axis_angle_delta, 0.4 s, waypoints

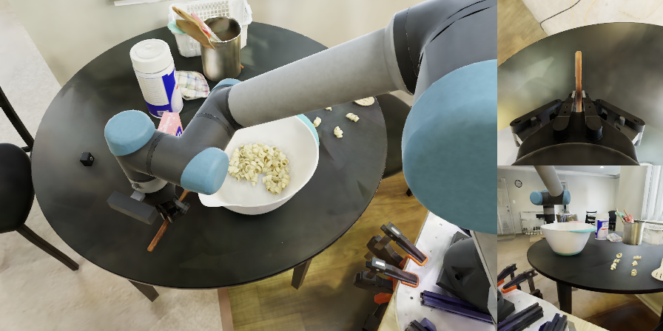R 623 277 61, -1 -1 -100, 98 20 -1, 10. Camera 273 446 732, 34 -47 -82, -81 -58 0

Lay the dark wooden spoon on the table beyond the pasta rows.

position: 0.1 0.8 1.6; rotation: 0.24 -0.82 -0.51 0.7; gripper: 0.0
